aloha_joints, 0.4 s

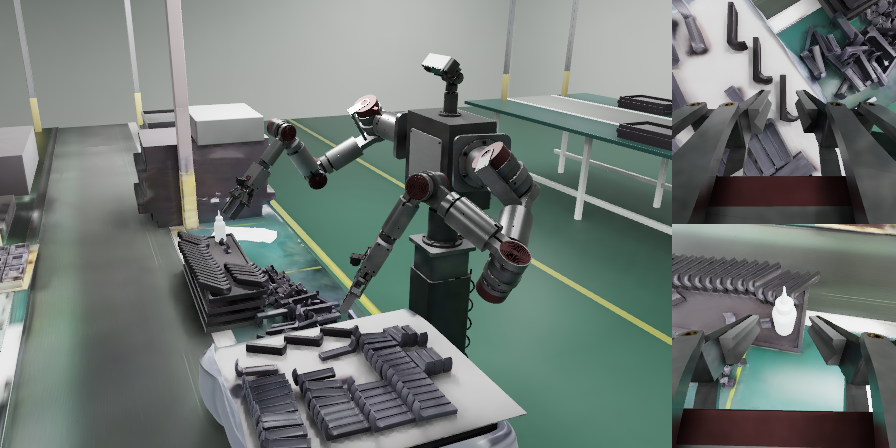R joints 146 -69 -86 -88 19 103 3, 605 -321 195, 66 12 -74, 18 -98 0, 59. L joints 41 35 -60 -114 -67 91 -26, 450 419 187, 40 -24 -88, -51 -86 0, 31. Camera 930 1680 888, -32 -88 -34, -94 34 0
[0.714, 0.604, -1.039, -1.992, -1.164, 1.592, -0.460, 0.37, 2.547, -1.198, -1.508, -1.538, 0.340, 1.792, 0.048, 0.71]

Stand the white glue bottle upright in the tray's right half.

[0.714, 0.604, -1.039, -1.992, -1.164, 1.592, -0.460, 0.39, 2.570, -1.184, -1.482, -1.637, 0.358, 1.912, 0.062, 0.73]
